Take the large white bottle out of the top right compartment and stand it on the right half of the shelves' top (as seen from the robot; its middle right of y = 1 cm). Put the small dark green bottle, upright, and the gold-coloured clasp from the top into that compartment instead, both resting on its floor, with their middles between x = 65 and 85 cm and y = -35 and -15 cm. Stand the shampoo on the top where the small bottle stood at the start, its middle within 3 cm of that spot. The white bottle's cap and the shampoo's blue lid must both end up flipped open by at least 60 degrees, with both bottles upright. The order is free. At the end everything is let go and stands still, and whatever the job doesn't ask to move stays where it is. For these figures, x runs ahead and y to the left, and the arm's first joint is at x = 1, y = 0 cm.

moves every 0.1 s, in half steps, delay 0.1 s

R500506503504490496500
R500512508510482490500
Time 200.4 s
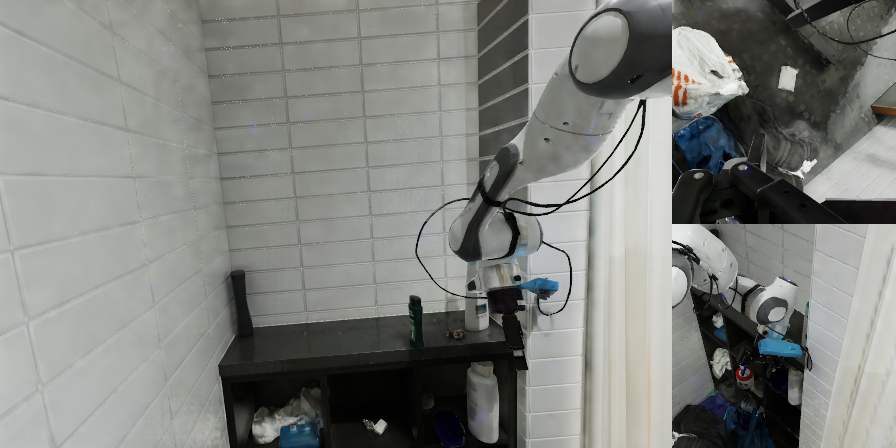C507 R593608403502589454456459420088e600472343

R498522513517470483500
R498528513522462479500
R498532510522458476500
R501530510523458475500
R505528511525458474500
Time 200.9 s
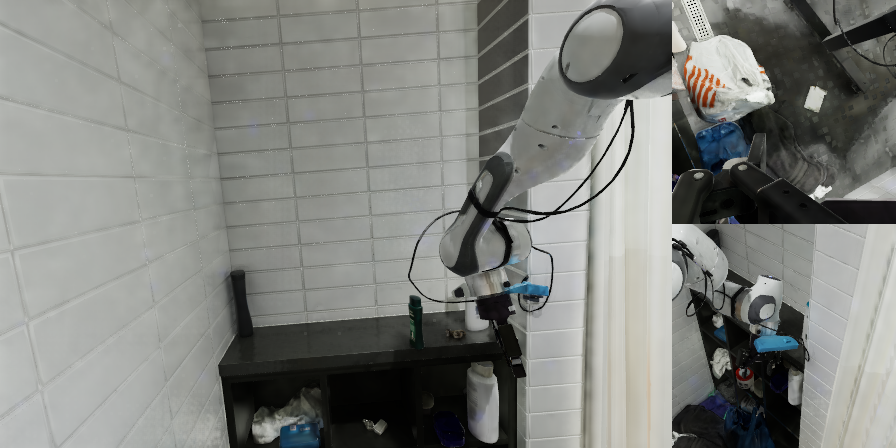C507 R592613406521592467473473408088e595472342

R507528513525458474500
R507528513526460475500
R507528513526460475500
R507528513526460475500
R507526513525458477500
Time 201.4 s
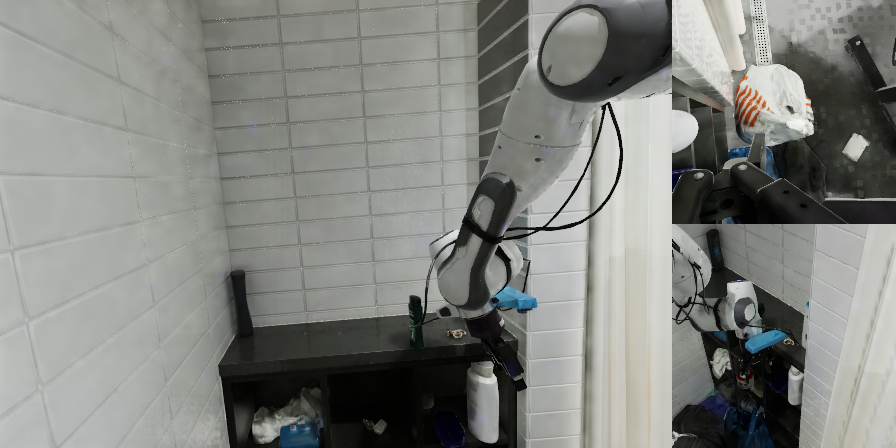C507 R592619410541590489496490401088e586473340

R505526514525458477500
R504526516525458477500
R503526514526460478500
R501528516526460478500
R501528516526460478500
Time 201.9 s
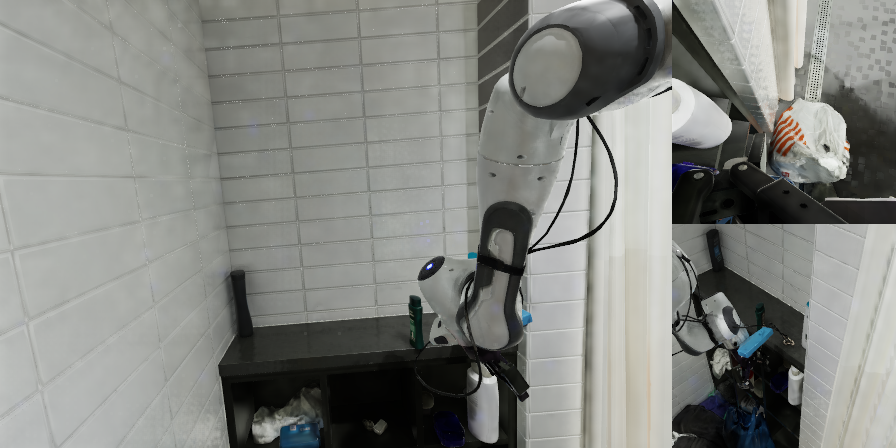C507 R593624413554583516524503403088e575477337

R501528516525458477500
R500526517525458477500
R500526517525458477500
R498526518526458478500
R500528520526458478500
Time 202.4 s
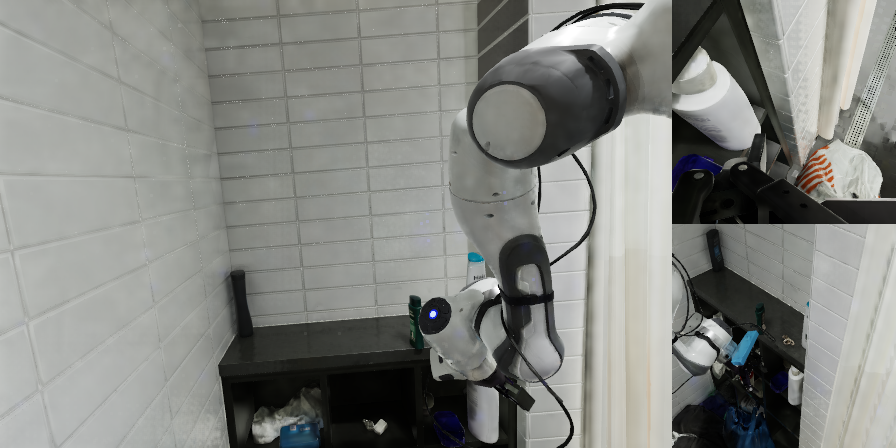C507 R592629416557570543550511414088e559486331

R499528523526458478500
R497528528526458478500
R494528531526458478500
R491530534526456478500
R492530535526456478500
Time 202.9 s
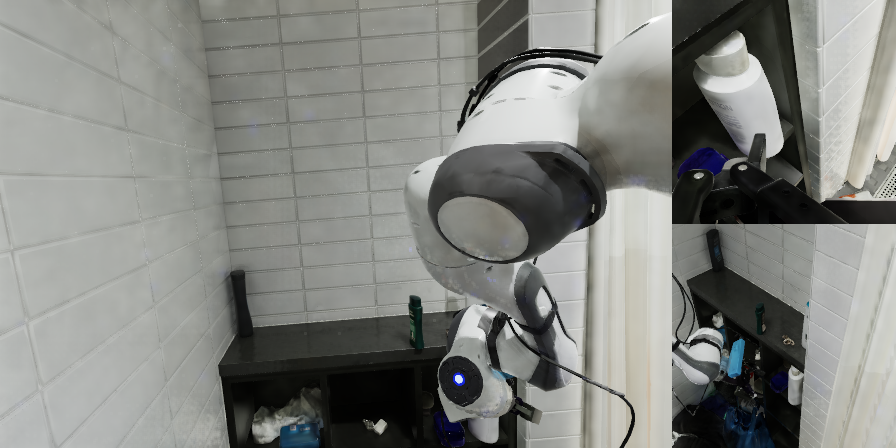C507 R592634418551555566573513433088e544503322

R494526537527456477500
R492524535529456475500
R489524532527456477500
R487528527527454479500
R487528524524456482500
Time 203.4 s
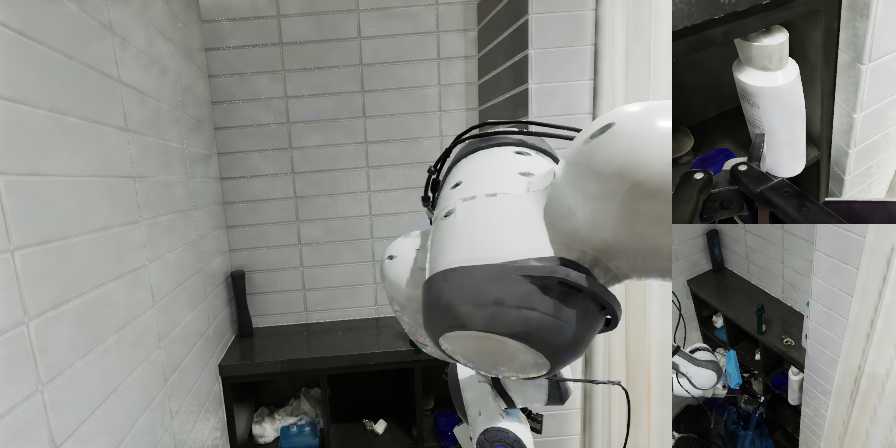C507 R592639423538536585590509456088e536520315

R490524518520466486500
R490520515516470488500e500554494
R487516515514472489500e506540503
R488516514514472489500
R493512510510480493500
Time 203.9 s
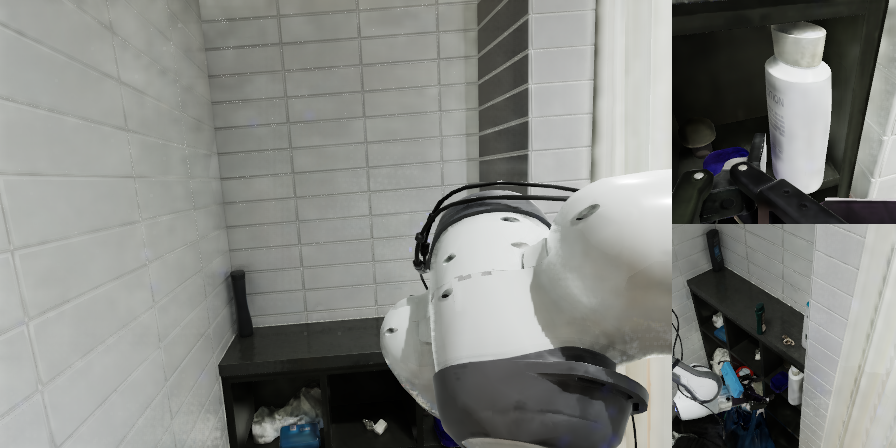C507 R590642425523523594597502476088e535532312

R496514510509482495500e512516524
R496514510509482495500e515514530
R497512508507488499500
R501508507504494502500
R501504507
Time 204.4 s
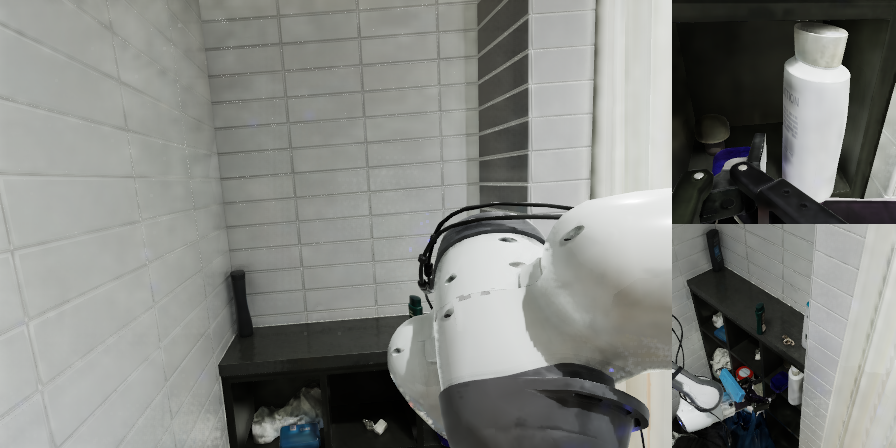C507 R590644426515518597599499485088e536535313

R498502504
hold
hold
hold
hold
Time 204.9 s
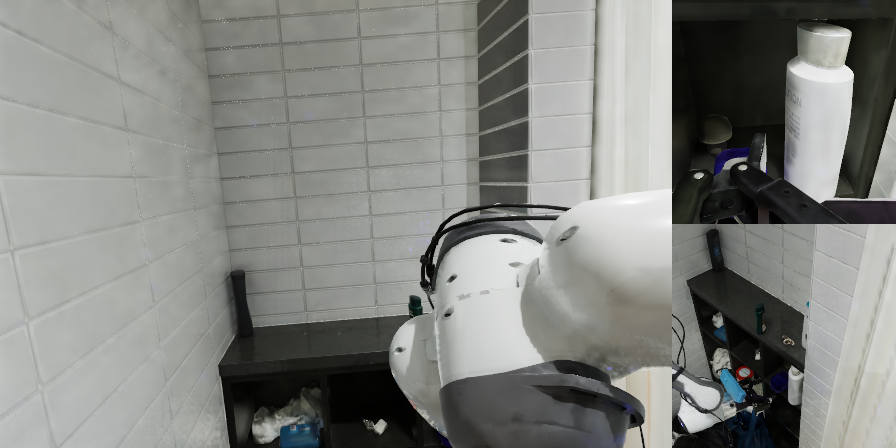C507 R590645427514517598599499486088e537536314

hold
hold
hold
R499496499
R499496499
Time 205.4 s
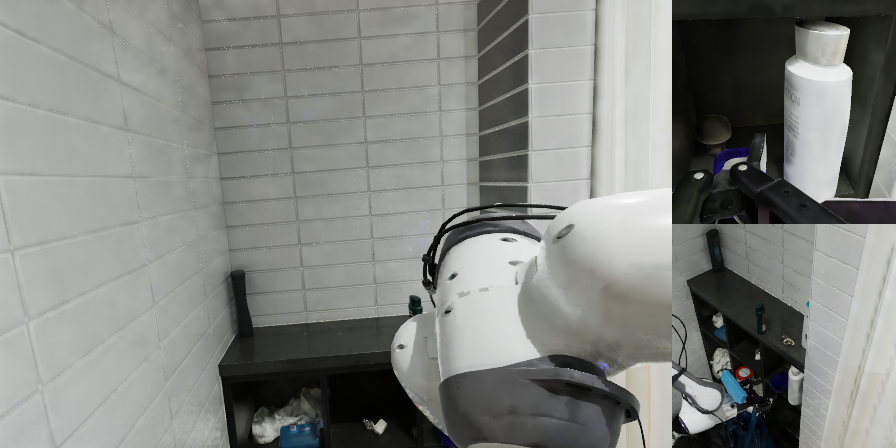C507 R590645427514517598599500486088e537536315

hold
hold
R503498497
R503498497
R503500497
hold
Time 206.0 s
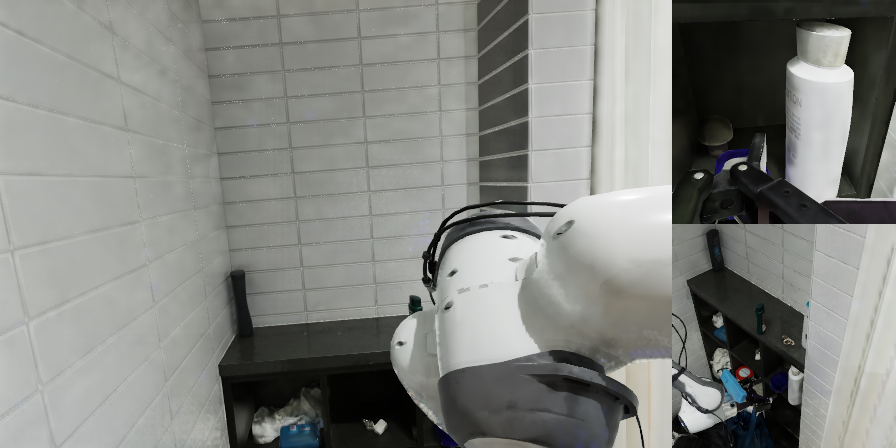C507 R590645427514517597599501486088e537535315

hold
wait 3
R507512524500498497495
R512526550501496499495
R518540574501494499500e549534575
R523552594503492497500e566544592
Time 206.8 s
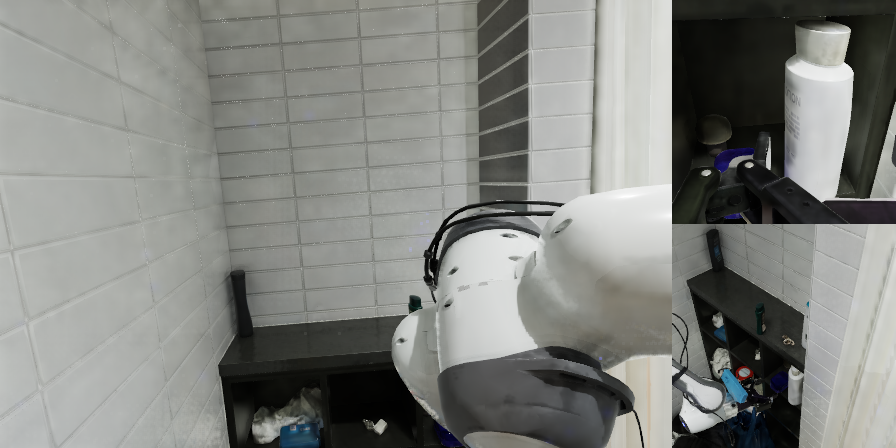C507 R590646430513518598599501487083e540535319

R522548578503494497500
R521550574503496497500
R511552570503494497500e564542567
R500550566502492496500e564538561
R500546566502492496500
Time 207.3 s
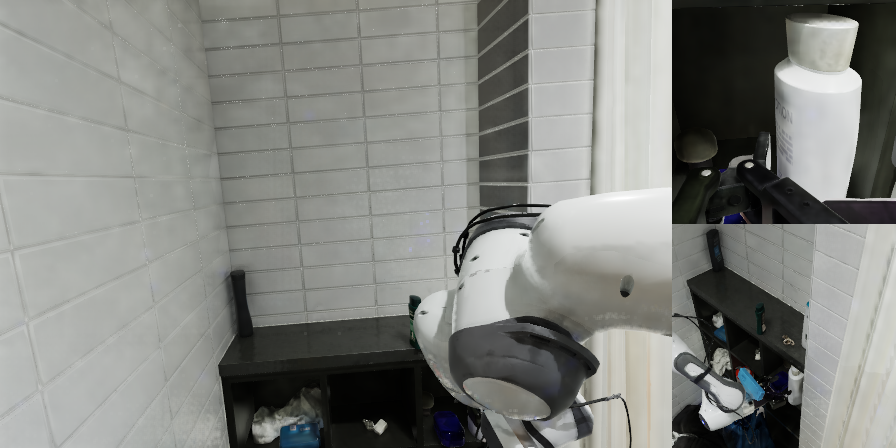C507 R594650444511517598599501489083e549538332

R504538565502496496500
R503532561e560524548
R498534544e553518541
R496534534
R498528527
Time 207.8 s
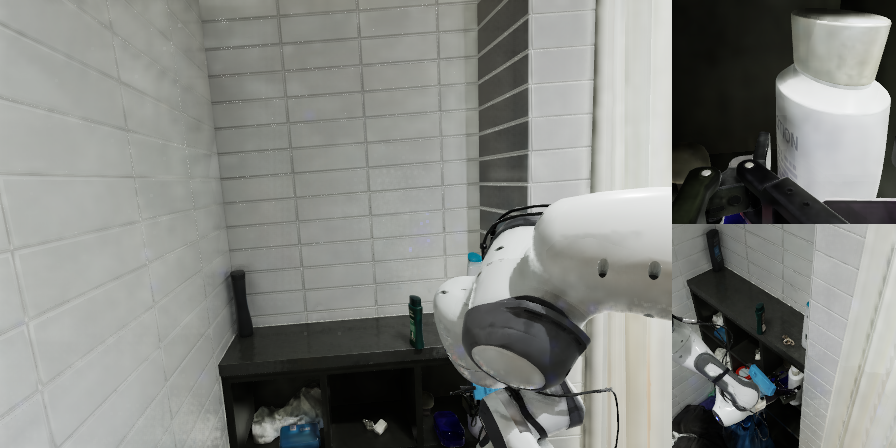C507 R596652455510515598599501490083e558539341

R494524522
R491524517e536506526
R491528511e536504526
R496528510
R501524513
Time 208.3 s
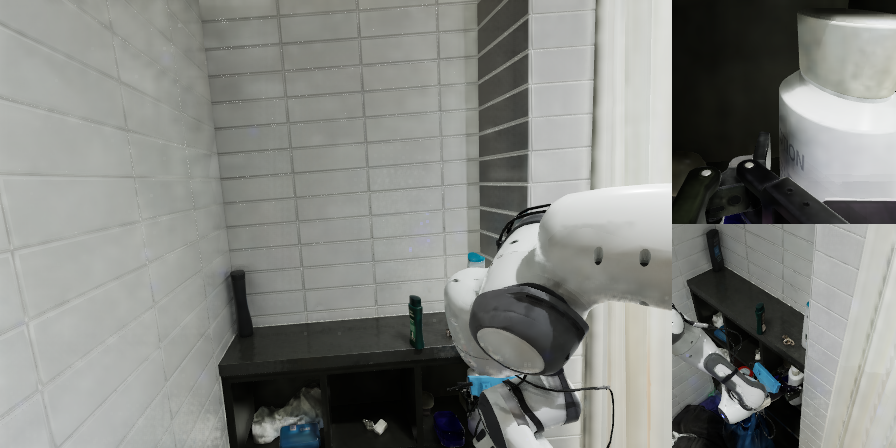C507 R596652460509515598600501491083e564539345

R498522510
R494524503e524506513
R492528494e518506510
R495528491
R496524490
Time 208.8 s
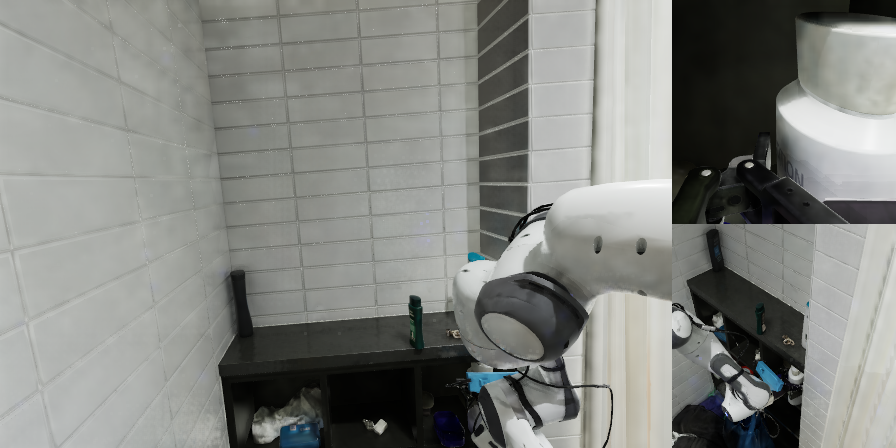C507 R596652463509514599600501490083e567538348

R495524489
R495522489
R496518493
R502512496
R504510499
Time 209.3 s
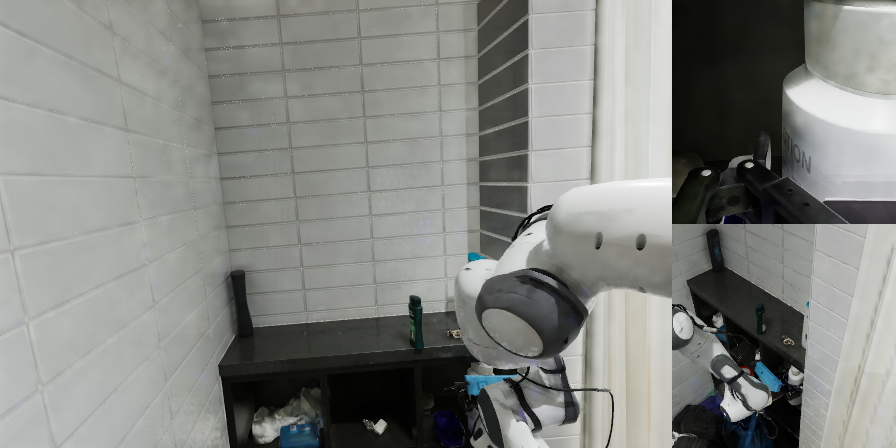C507 R595654461510516598600500490083e568538348

R504508499
R501506501
hold
hold
hold
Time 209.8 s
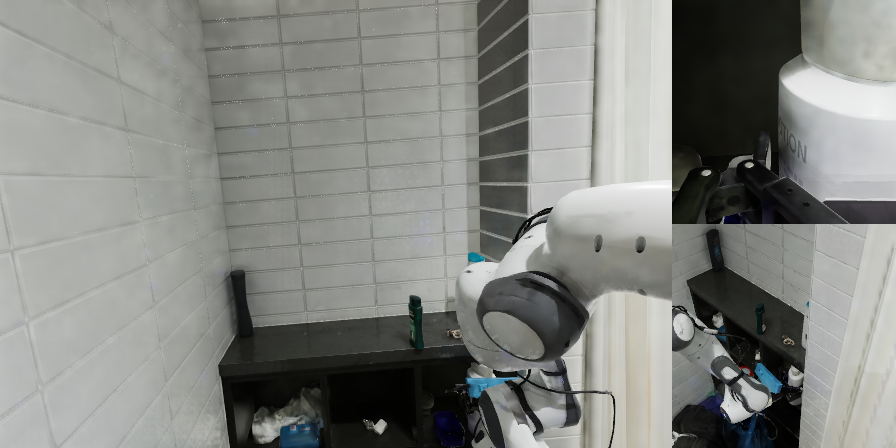C507 R596655461509516598600500491083e568539348

hold
hold
hold
R503498500500500500460
R501498499500500500460
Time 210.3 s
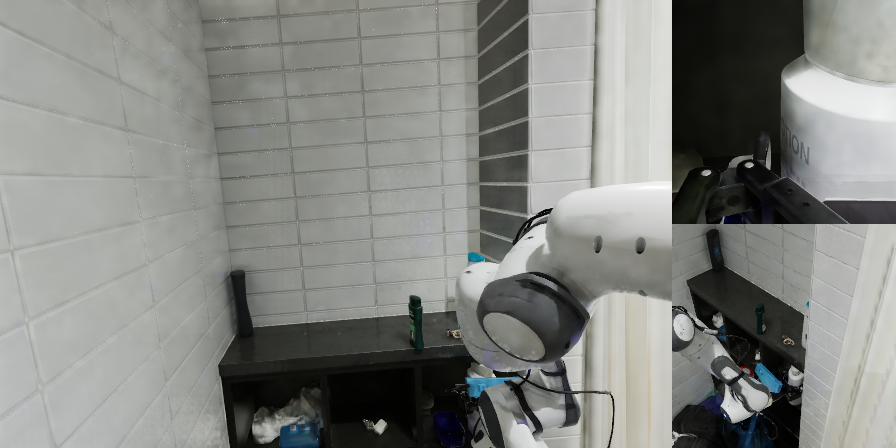C507 R596655461509516598600500491081e568539348

R501500499500500500460
R499500499500500500460
R499500499499500501460
R499500499499500501460
R499500499499500501460
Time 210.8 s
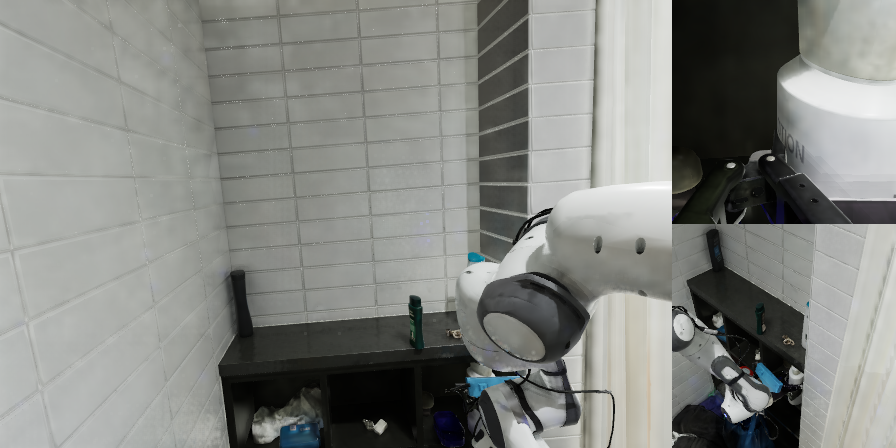C507 R596655462509516598600499491064e568539348

R499500499499500501460
R499500499
R499500499
R499500499
R499500499
R499494499
R497486497
R497486497
R499486496
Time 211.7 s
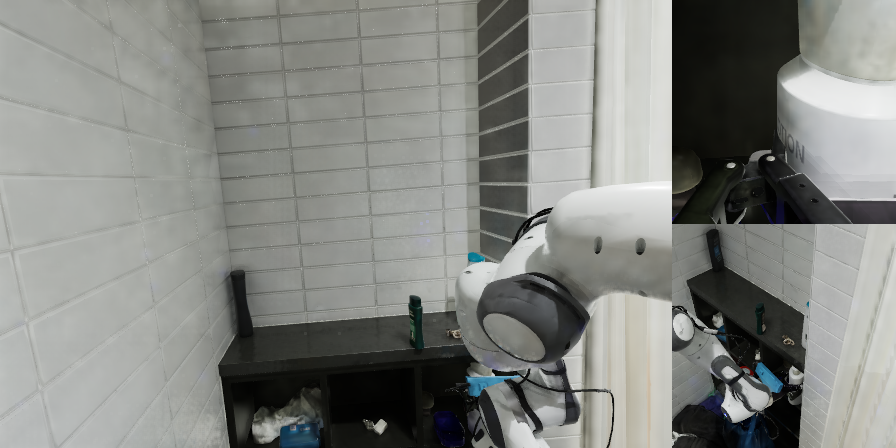C507 R596655462509516598600500491064e568539348

R499486496
R499486496
R499486496
R499486496
R499486496
R499486499
R499486501
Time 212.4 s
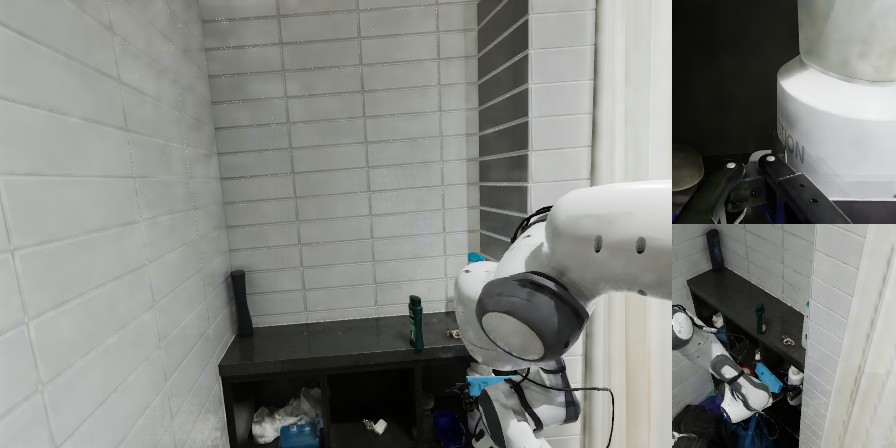C507 R596655461509517598600500491064e568538348

R500486506
R501488507
R501490507
R503494506
R503496503
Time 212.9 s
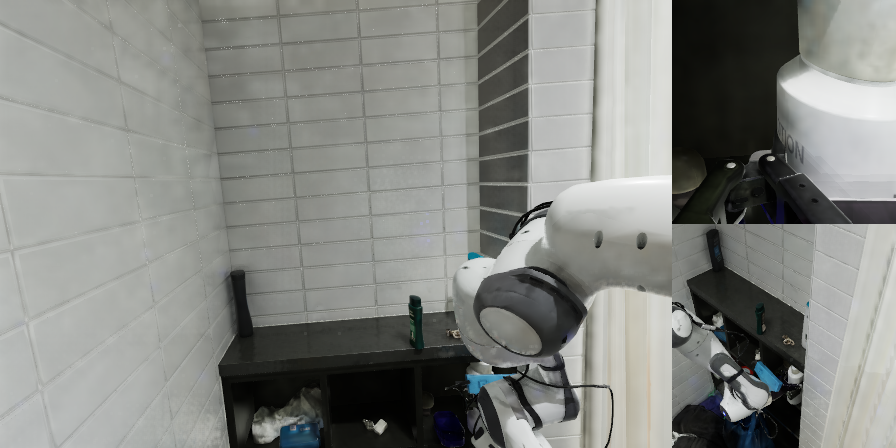C507 R595653461509517598600500491064e567537348

R503498503
R503498503
R503498503
hold
hold
hold
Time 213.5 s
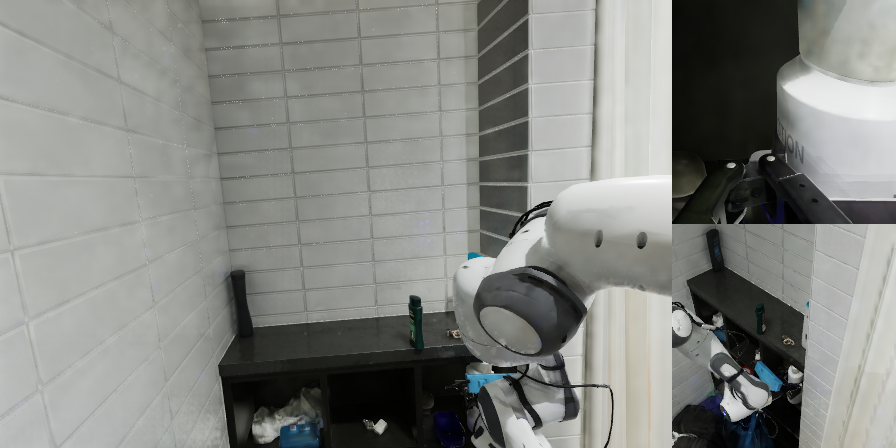C507 R595653461509516598600500491064e567537348

hold
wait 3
R497502486
R498500472
R497498459
R494498448
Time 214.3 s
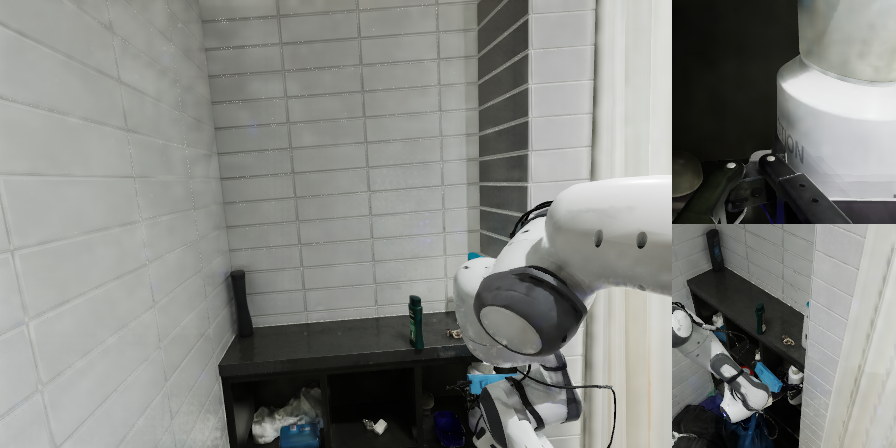C507 R597653460509516598600499491064e567536348

R490494443e483470494
R489490442e485466495
R491488442
R494488442
R494486442
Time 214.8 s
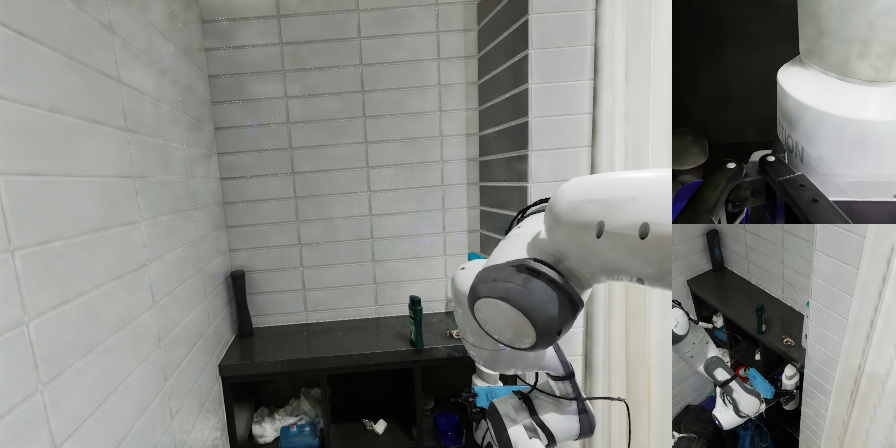C507 R596654451509516598600499491064e565534347

R494486442
R492486433
R493486423e478468488
R479468417500506503490e469448482
R467452413501510504490
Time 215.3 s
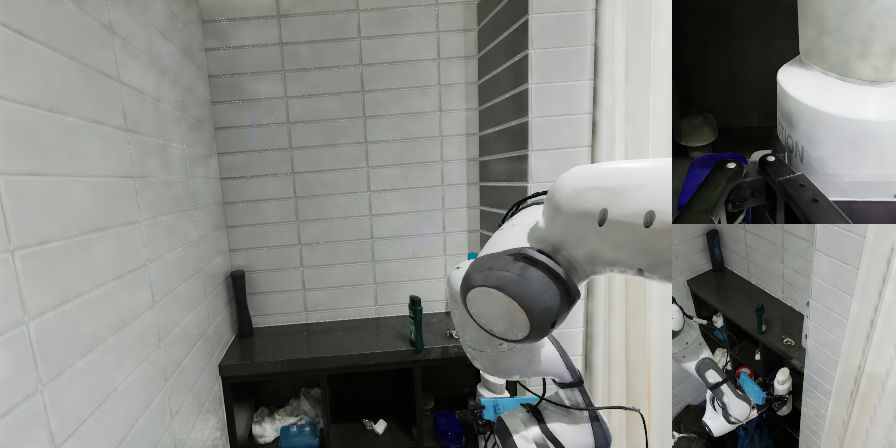C507 R594654440508516598600499492064e561529345

R442418434501514501490
R422390453501514501490
R409368474500514500490
R406358485500514500490
R408358488497516500490
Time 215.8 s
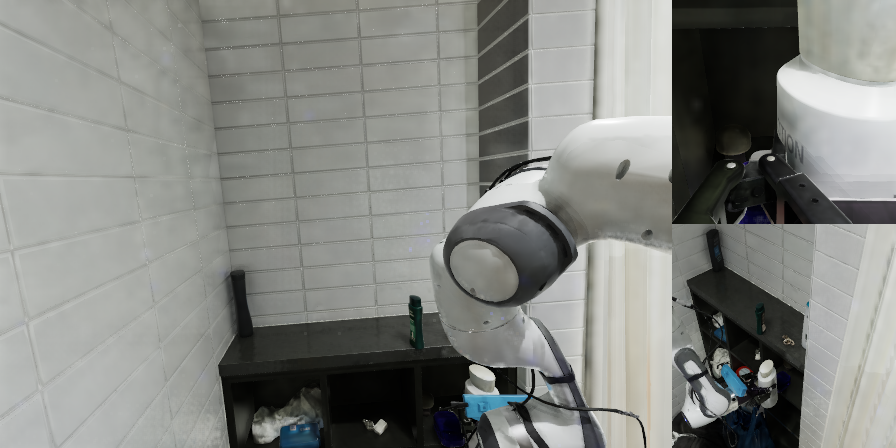C507 R579639433512514598599501488064e555515339

R411362488496516498490
R413368487493516498490
R410370487493516498490
R408372485494516500490
R405372488494516500490
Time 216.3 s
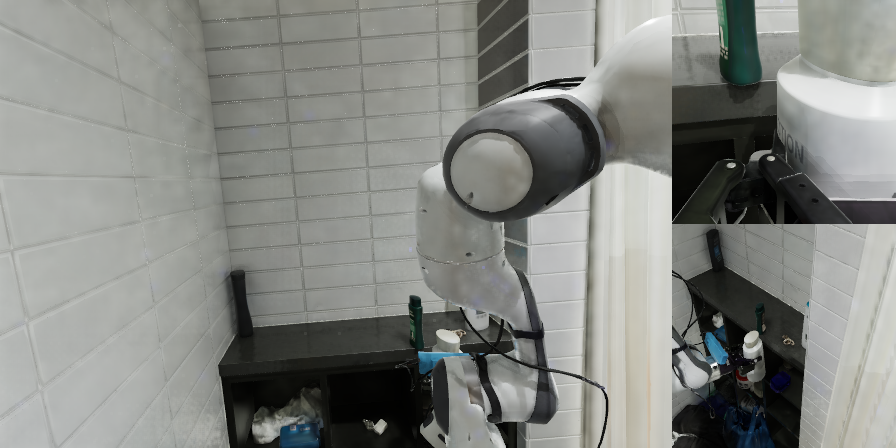C507 R561616433519513597598500481064e554494332

R404374486494514500490
R401376489493512501490
R401378489493512501490
R400378491494512503490
R398380495494512503490
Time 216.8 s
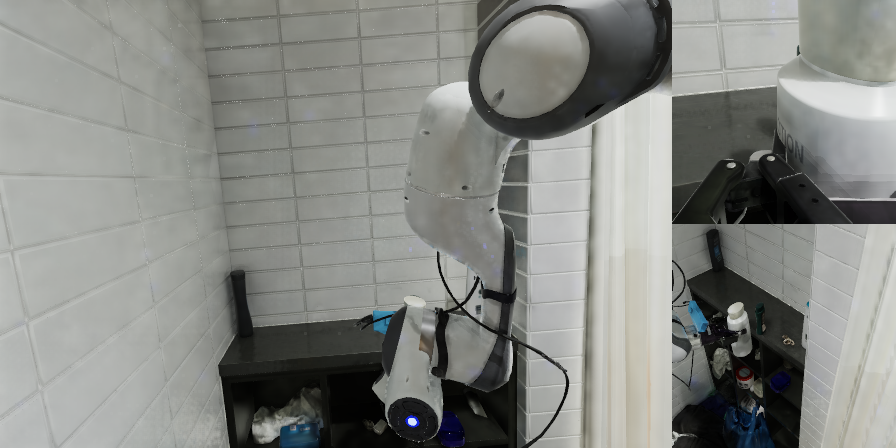C507 R543593432526513596596500473064e556479324

R395384498496510501490
R409404501496508501490
R424424501496506501490
R450454500496504501490
R470478501
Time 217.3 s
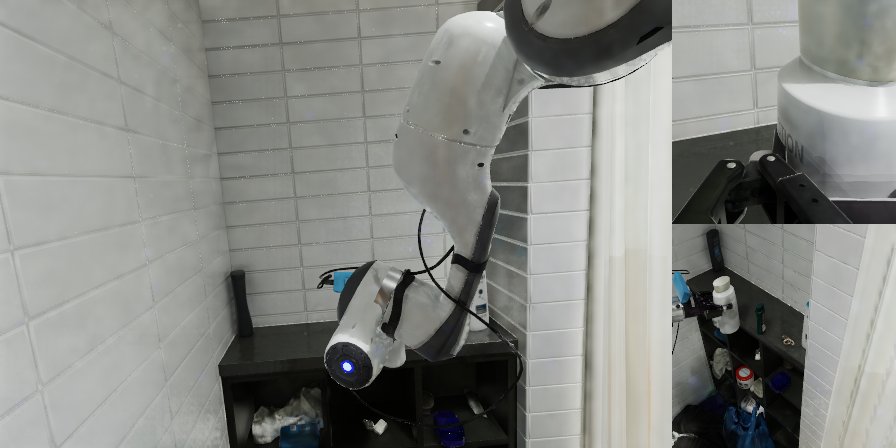C507 R529575432530514594595500469063e559472318

R482492501
R483498500
R483498500
R482498501
R483498502
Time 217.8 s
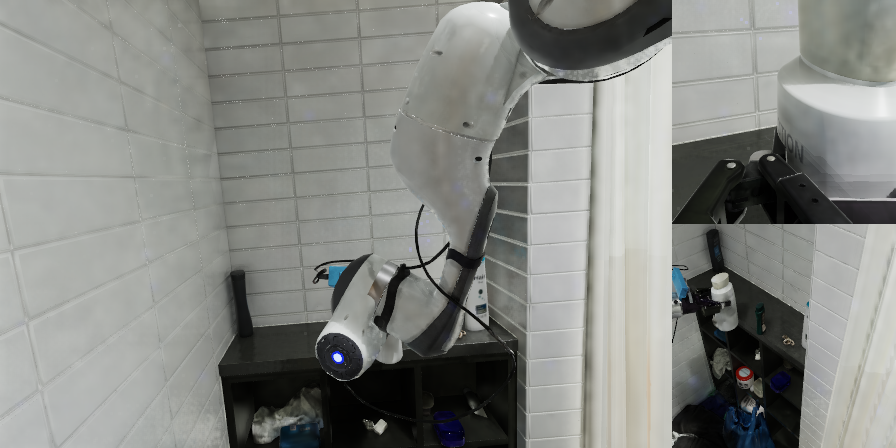C507 R528574432532515594595500468063e559471318

R489500503
R494502503
R500504503
R501504501
R503504503
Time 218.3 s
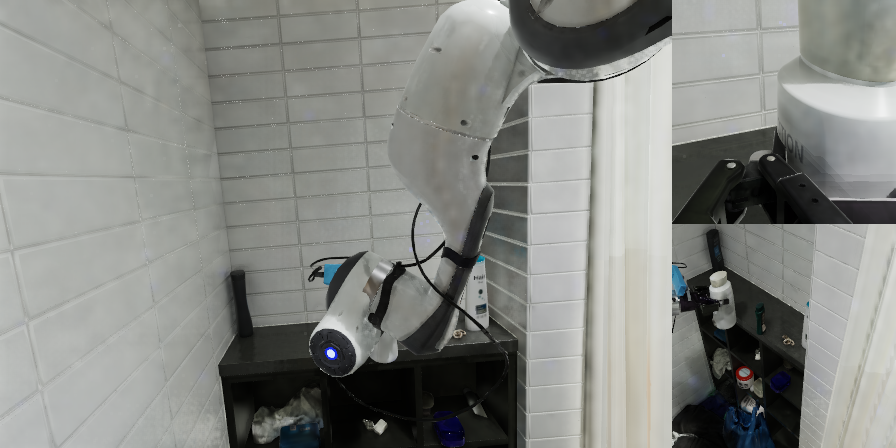C507 R526574432531516594595500468063e559471317

R503504503
R503504503
hold
hold
hold
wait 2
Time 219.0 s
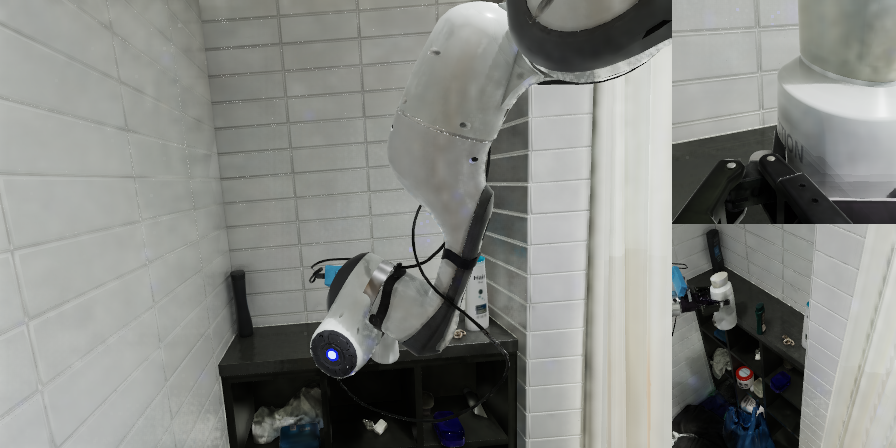C507 R526574432531516594595500468063e559472318

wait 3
R499502528
R497504558
R499504562
R497506581
R495508590
R492510596
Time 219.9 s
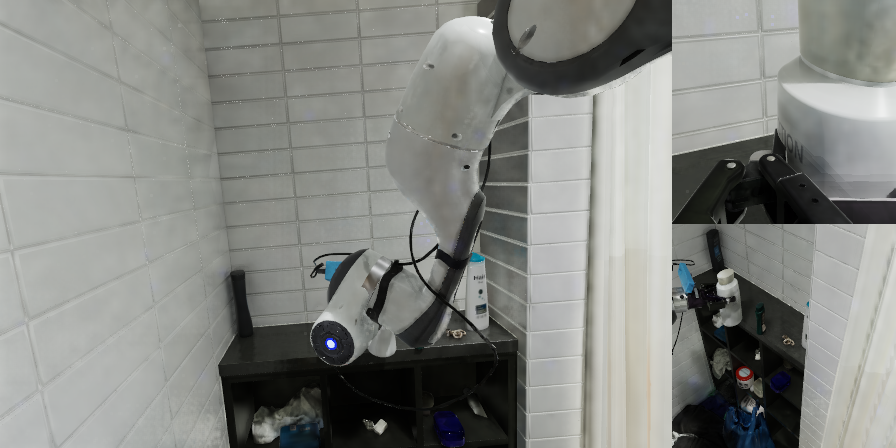C507 R526574442532516593595501467063e558476322

R492510604
R492512607500496497490
R491512597
R491514595
R490514585500494497490
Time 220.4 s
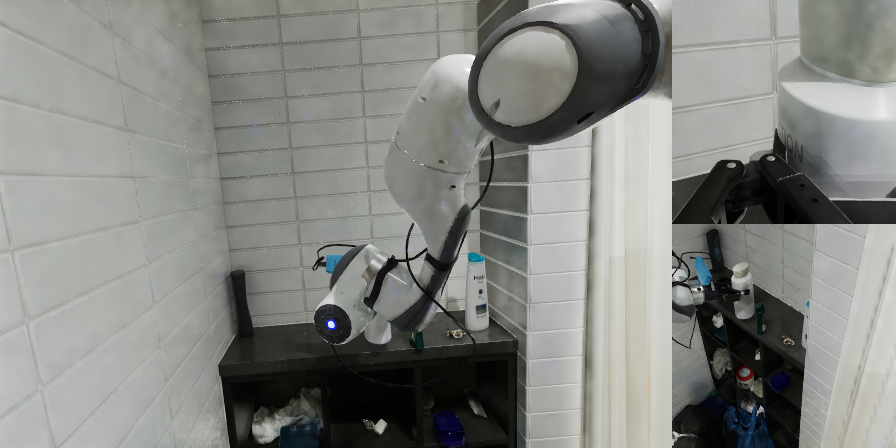C507 R526575458532516593595501468063e558484329

R490512573
R491516563
R492520552
R493518539
R495522530
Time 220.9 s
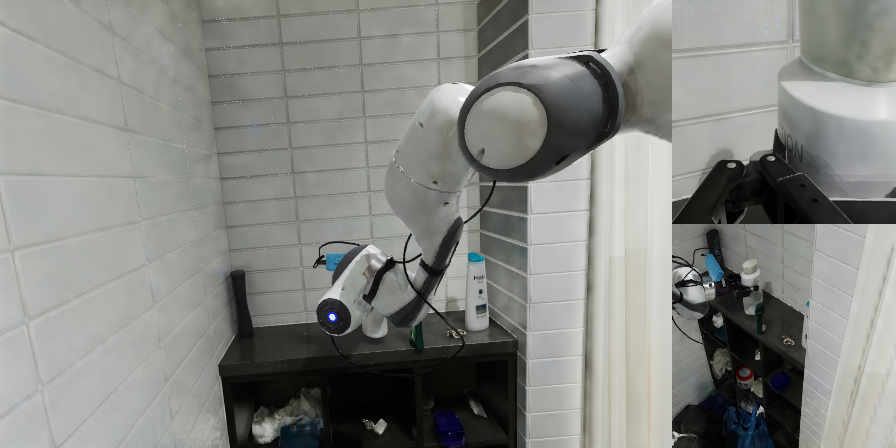C507 R525577468531516594595500469063e558491334

R497524523
R498524518
R501520516
R501520513
R503520511
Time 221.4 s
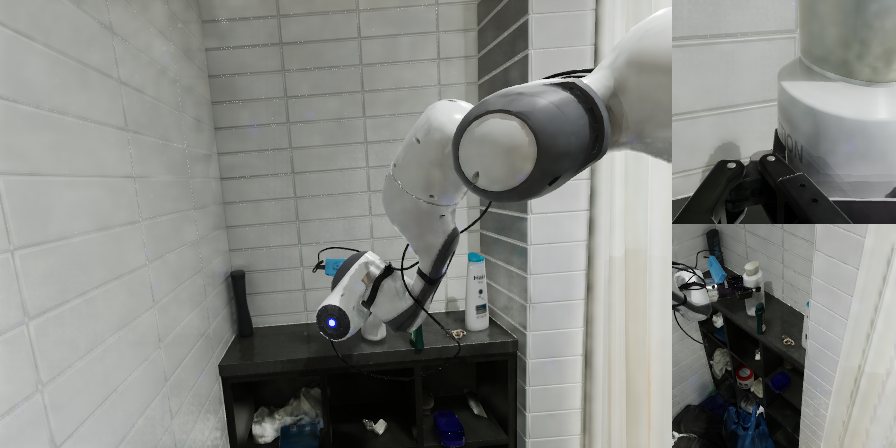C507 R525581470530516594595500469063e557495336

R503522511
R504518510
R503512509
R503508509
R504508507
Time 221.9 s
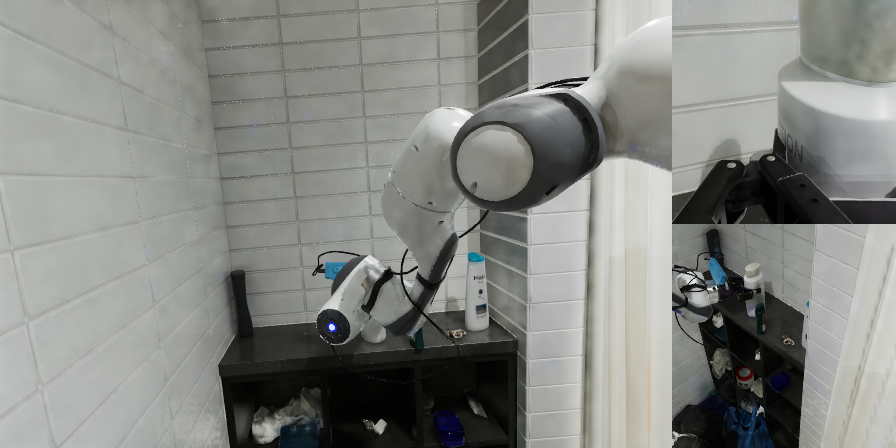C507 R524582471530516594595500470063e557496336

R506508506
R506508506
R506508506
R504508504
R501508501
R499508499
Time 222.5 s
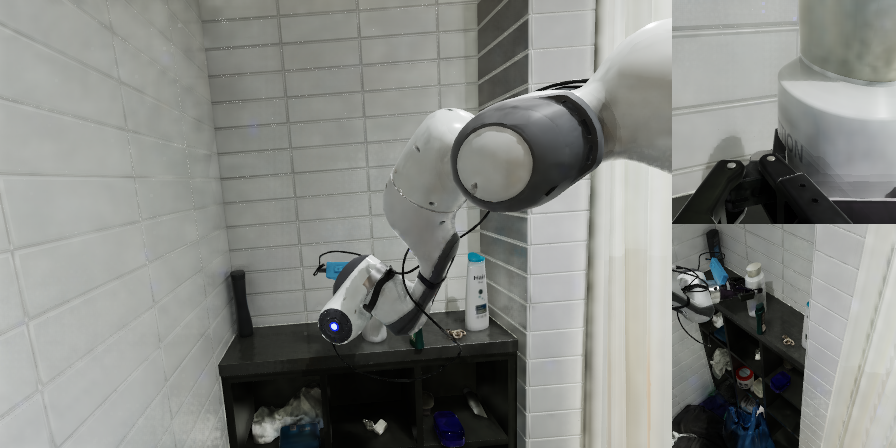C507 R525582472530515594595500470063e558497337

R499508496
R499508496
R499508496
R499508496
R499508496
R499506496
R499506496
R499506496499500501525
R499506496499500501525
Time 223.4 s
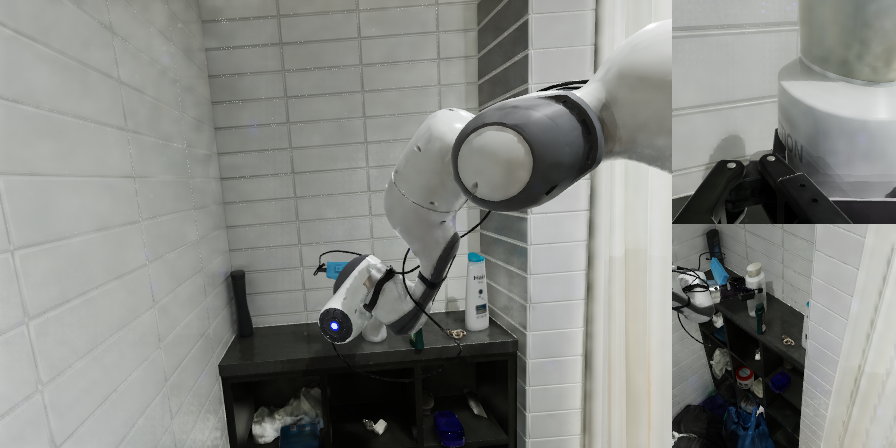C507 R525582472530516594595500470063e558497337

R499506496499500501525
R500504497499500501519
R504498502500500500510
R507492504
R507492504
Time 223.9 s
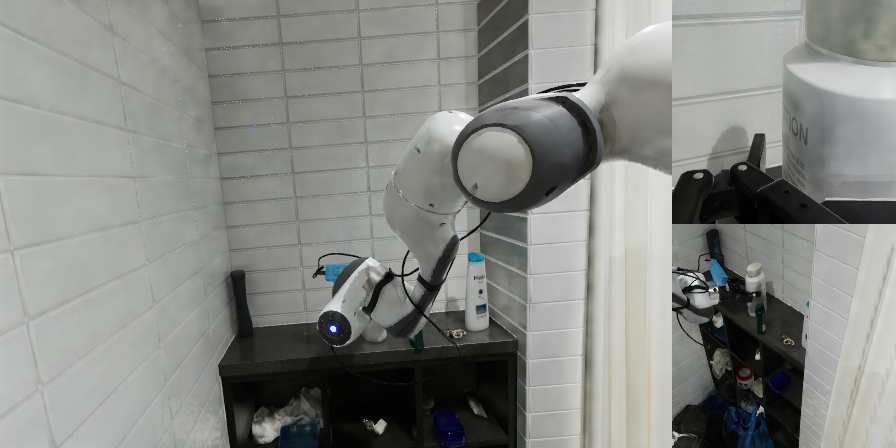C507 R524584471529517594595500470089e558497338

R506492503
R503492503
R501492501
R500494500
R499496499
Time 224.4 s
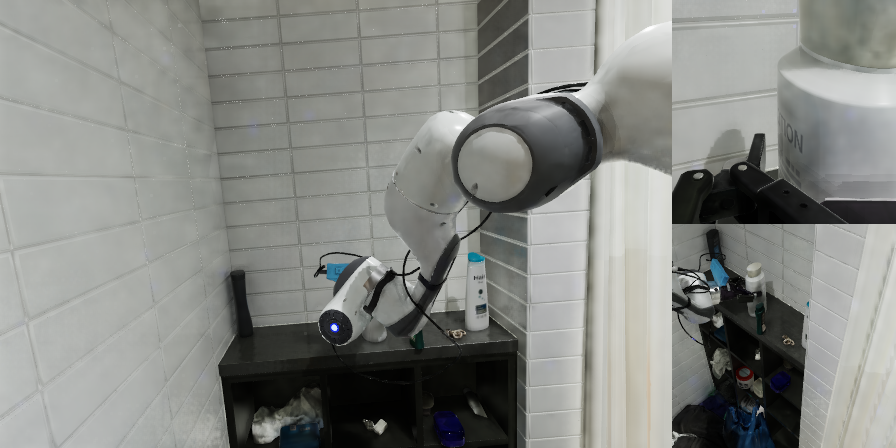C507 R525584472530516594595500470089e558497338

R497496497
R497476497506488500500
R494456497510478499500
R497434494513464499500
R502418487516458499500
R505412482516454499500
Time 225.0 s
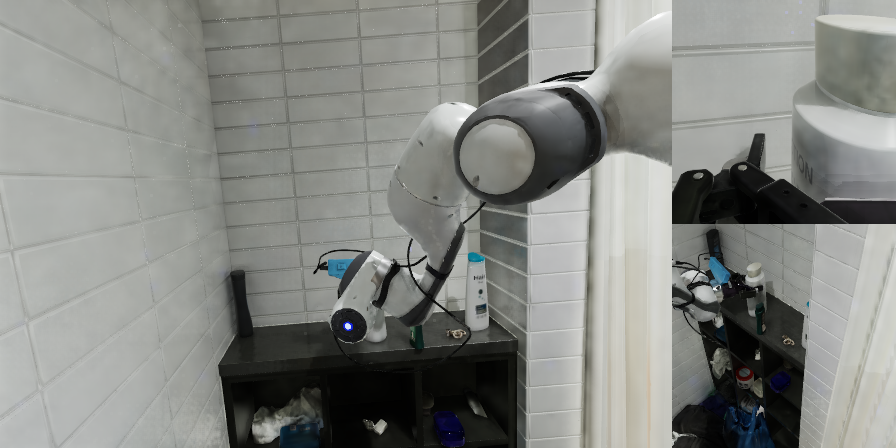C507 R523576475514509599599500486089e559492336

R505410476514454500500
R502426473511462500500
R501440472508468503500
R498466474504480502500
R495484477503490503500
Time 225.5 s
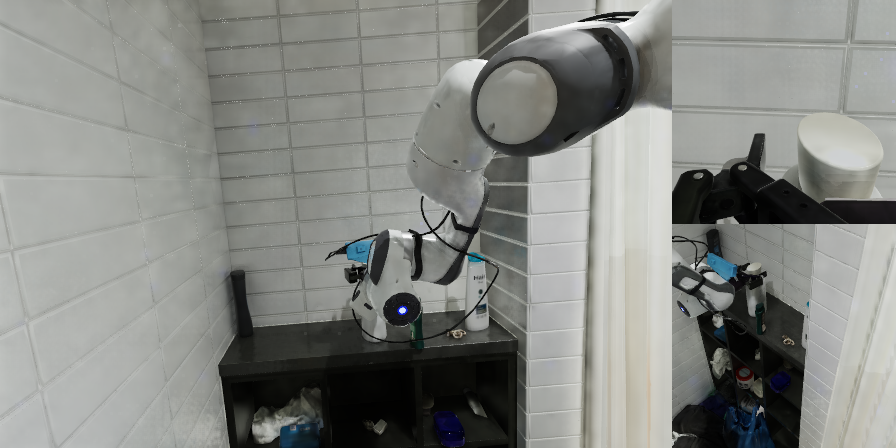C507 R524562474490501599599499510089e563482333

R495494480
R492498483
R492496486
R493494490
R496492493
